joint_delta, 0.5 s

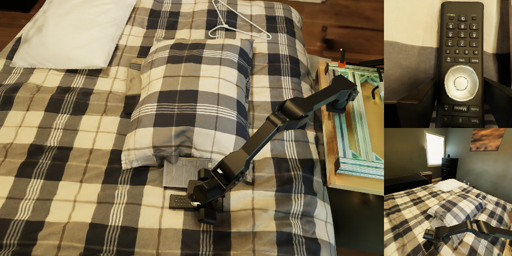R joints 47 169 133 -32 16 34, 444 408 34, 46 8 -89, 16 -99 0, 45. Camera 381 857 1084, 11 -59 -80, -98 -18 0

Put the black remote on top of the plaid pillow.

R507416424488503506455
